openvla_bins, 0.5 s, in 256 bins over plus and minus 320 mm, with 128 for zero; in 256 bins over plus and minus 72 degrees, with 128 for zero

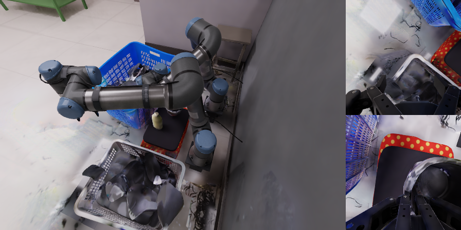R -44 -81 1100, 8 60 80, 99 7 -15, 7. L -439 14 793, 0 59 81, 94 -27 19, 87. Camera 1158, 0 -59 -81

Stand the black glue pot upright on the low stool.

127 136 137 128 128 128 1 128 128 128 128 128 128 255
